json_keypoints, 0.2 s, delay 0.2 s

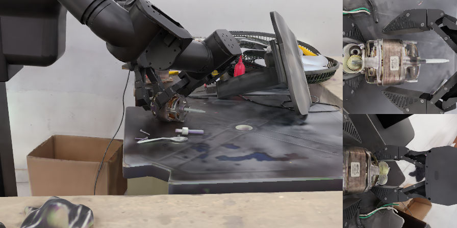R 313 71 39, -55 47 -69, 64 77 1, 96. L 281 105 25, 25 -22 -94, -65 -76 1, 54. Camera 232 -1278 428, 7 95 -30, 100 -7 0
{"right": {"points": [379.2, 14.6, 122.1, 275.8, 26.4, 38.9, 350.1, 115.0, 39.5]}, "left": {"points": [251.7, 131.1, 138.1, 257.5, 76.8, 25.1, 305.2, 132.7, 24.6]}}

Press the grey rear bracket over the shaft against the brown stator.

{"right": {"points": [379.4, 13.5, 121.0, 275.8, 24.7, 37.8, 350.6, 113.8, 38.0]}, "left": {"points": [251.6, 131.3, 138.0, 269.0, 90.2, 25.0, 293.7, 119.2, 24.7]}}
